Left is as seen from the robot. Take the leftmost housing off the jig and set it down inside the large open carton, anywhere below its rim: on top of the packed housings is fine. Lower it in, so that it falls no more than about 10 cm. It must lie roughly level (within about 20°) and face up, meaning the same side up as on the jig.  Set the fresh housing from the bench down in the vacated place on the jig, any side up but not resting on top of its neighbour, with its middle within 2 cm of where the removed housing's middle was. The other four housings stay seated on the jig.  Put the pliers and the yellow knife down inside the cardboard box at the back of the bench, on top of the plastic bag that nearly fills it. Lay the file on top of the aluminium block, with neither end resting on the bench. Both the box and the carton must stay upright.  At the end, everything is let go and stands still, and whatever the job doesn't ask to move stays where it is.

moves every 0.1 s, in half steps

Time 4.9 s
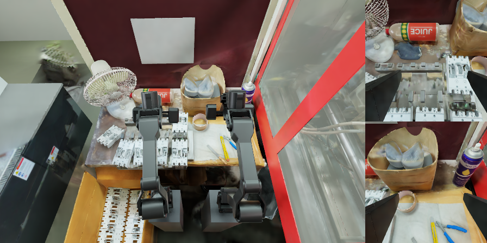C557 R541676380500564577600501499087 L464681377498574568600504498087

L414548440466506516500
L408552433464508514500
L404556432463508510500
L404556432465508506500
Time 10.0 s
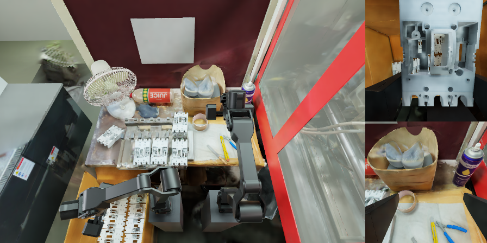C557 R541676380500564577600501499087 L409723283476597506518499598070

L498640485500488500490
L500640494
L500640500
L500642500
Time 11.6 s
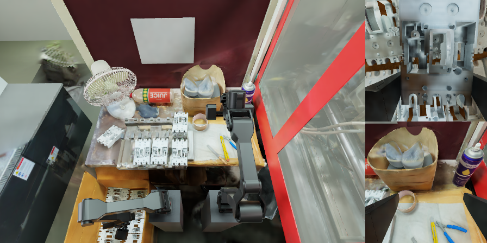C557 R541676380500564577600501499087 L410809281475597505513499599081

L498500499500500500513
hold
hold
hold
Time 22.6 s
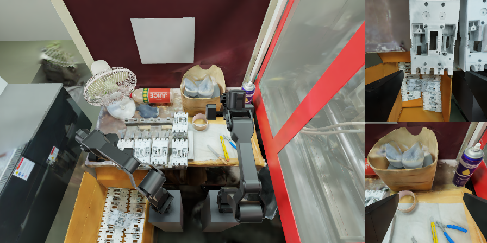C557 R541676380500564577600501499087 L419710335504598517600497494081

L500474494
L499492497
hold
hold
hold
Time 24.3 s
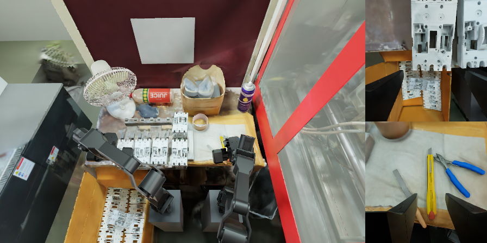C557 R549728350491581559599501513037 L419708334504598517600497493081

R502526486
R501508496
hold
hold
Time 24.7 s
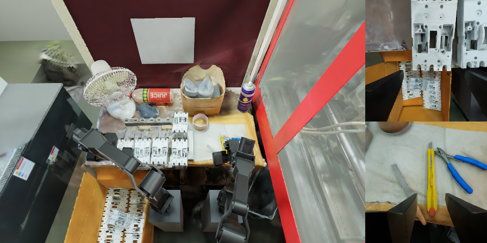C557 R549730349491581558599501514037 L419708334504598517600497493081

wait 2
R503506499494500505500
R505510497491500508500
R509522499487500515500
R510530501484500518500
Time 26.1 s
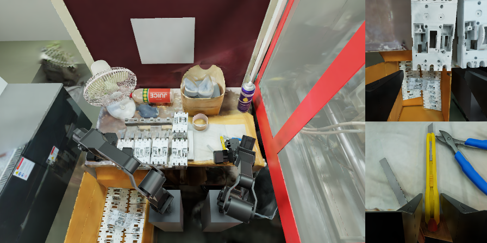C557 R549741352482585550598513513019 L419708334504598517600497493081

R499500502500500500484
R500500500500500500493
R500502500500500500493
R500502500500500500493
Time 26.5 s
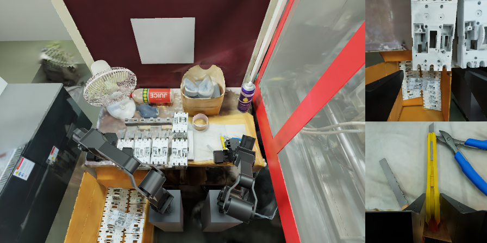C557 R549741353482585550598513513015 L419708334504598517600497493081

hold
hold
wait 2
R500480500
R500458500
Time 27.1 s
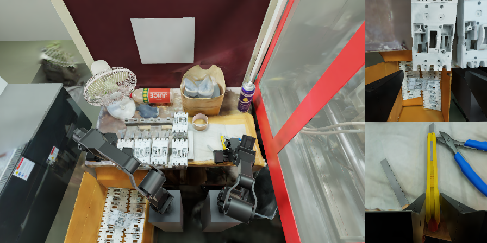C557 R549739352482585549598513513015 L419708334504598517600497493081

R496428507
R490410512500500500490
R479382521499502502490
R468366528497502501490
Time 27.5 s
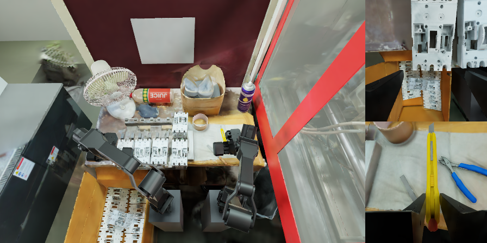C557 R546720356482586548598514512015 L419708334504598517600497493081

R465356533
R464356535499502497490
R464366554501506498490
R463378572501506498490
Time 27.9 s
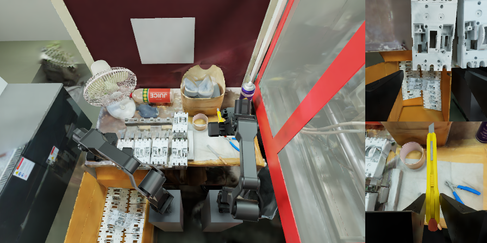C557 R540696364484587547599513511015 L419708334504598517600497493081

R468414603503506497490
R473446621504504495490
R480478636504506493490
R484492639506506494490
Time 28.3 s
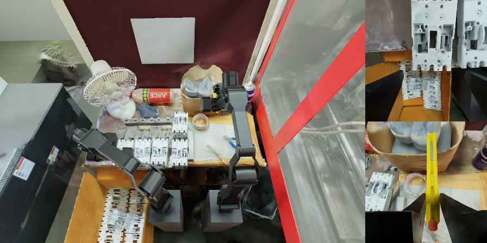C557 R534685391489586549599508507015 L419708334504598517600497493081

R486500640506506494490
R484500639507506492490
R484498638515508492490
R485502636523508495490
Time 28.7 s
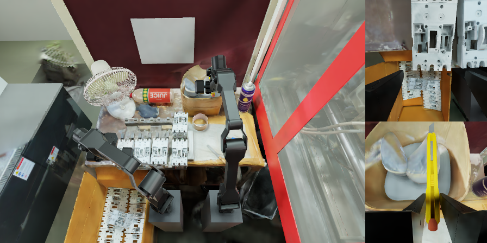C557 R531687419496583555600503503015 L419708334504598517600497493081

R490518606520506496490
R493536575514504496490
R496552539499502497490
R498558518490500499490
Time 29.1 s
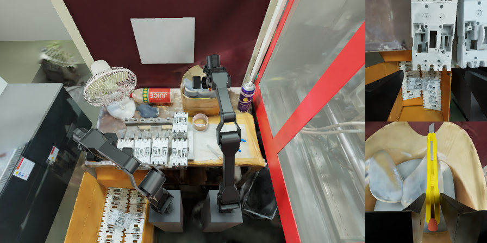C557 R530697432500581559600500500015 L419708334504598517600497493081

R498554506488500498490
R499544502490500497490
R499522502496500499519
R500506500500500500519
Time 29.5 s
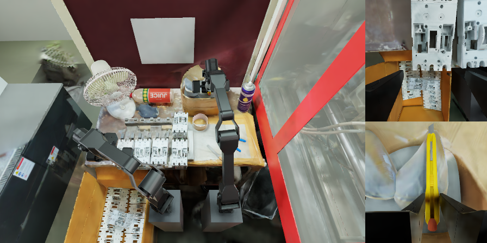C557 R530705432501584554600499500026 L419708334504598517600497493081

R500496500502500501516
R500494500
R497494501
R498496499
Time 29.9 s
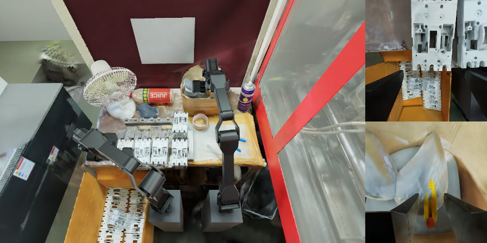C557 R530704432500584554600499500033 L419708334504598517600497493081

hold
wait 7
R500482492
R499464483
R500436460503496499500
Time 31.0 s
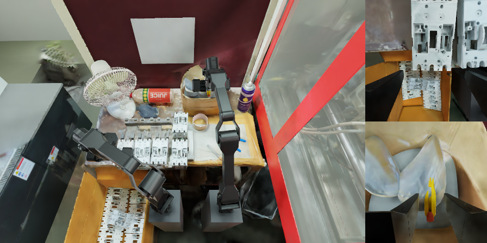C557 R529699430500584555600499501033 L419708334504598517600497493081

R500422441501492498500
R503444404488474490500
R505470376476456482500
R521504360471440478500
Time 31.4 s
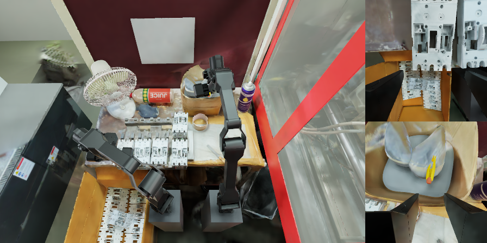C557 R530688410495589546597493523033 L419708334504598517600497493081

R531524359471432480500
R557554386474432482500
R574574412480432483500
R587592435485438489500
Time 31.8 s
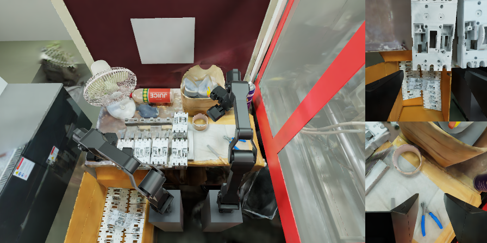C557 R543699388487595527574491566033 L419708334504598517600497493081

R590596446489440495500
R593594451494442500500
R591594451497442503500
R586590453503446505500
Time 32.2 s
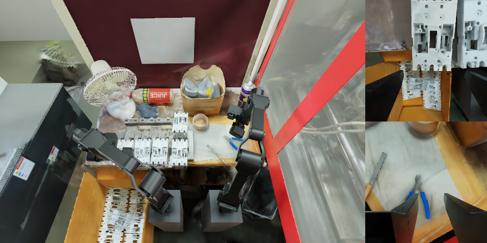C557 R561717377476596517543495590033 L419708334504598517600497493081

R581586456506450506500
R558562468506464506500
R541544477507476504500
R520520489504490501500
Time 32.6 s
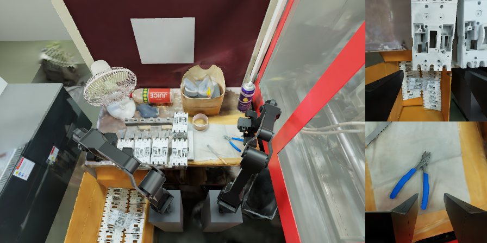C557 R570726373470594517520489597033 L419708334504598517600497493081

R511514491
R512512489496504505500
R511510491496504505500
R512510489494504505500
R512510489497504503500
R511510491496504505500
R512510489496506505500
R512510489496506505500
R512510489496506505500
R512510489496506505500
R512510489497504503500
R512510489496506505500
R509514484494514506500
R507516479489524507500
R502520467484546512500
R497526457478566516500
R491532443473588521500
R486538431464612527500
R479544418459636531500
R475548404453658538500
R468566402448670538500
R460582400445680542500
R455600404445680542500
R449620409445680542500
R446628410445680542500
R444636411445680542500
R441640413445680542500
R441642413445680542500
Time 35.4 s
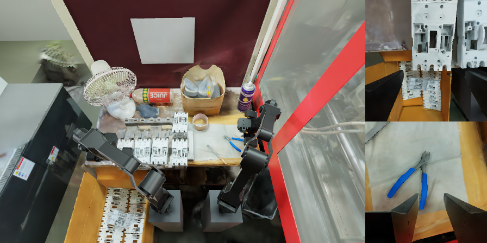C557 R570726373470594518516487598033 L419708334504598517600497493081

R441642413445680542467
R441642413445680542467
R441642413445680542481
R441642413445680542500
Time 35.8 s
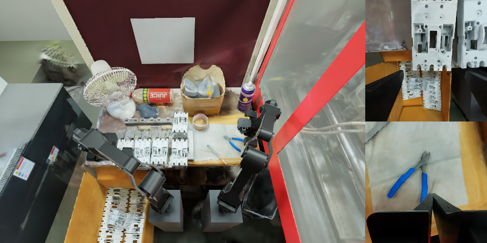C557 R570726373470594518516487598000 L419708334504598517600497493081

R441642413445680542500
R441642413445680542500
R441642413445680542500
R441642413445680542500
R441642413445680542500
R441642413445680542500
R441642413445680542500
R441642413445680542500
R441642413445680542500
R441642413445680542500
R441642413445680542500
R441642413445680542500
R441642413445680542500
R441642413445680542500
R441644413445680542500
R500500500500500500500
hold
R504504495
R503506497
R500508487495516503534
R496508478492530504534
R500500500500500500526
R500500500500500500504
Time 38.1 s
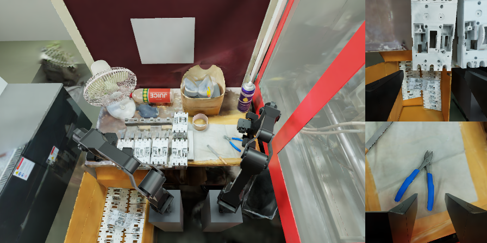C557 R569728372469594516521490597035 L419708334504598517600497493081

R498504499
R500506494497506501500
hold
hold
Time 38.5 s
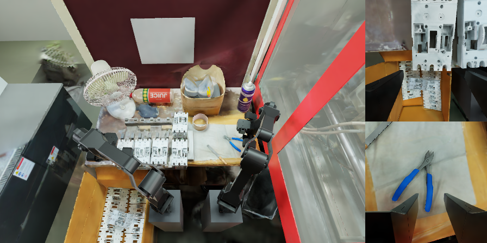C557 R569728372469594516521490597034 L419708334504598517600497493081

hold
hold
R489500503500498500500
R477500507500492500500
R484500505500494500500
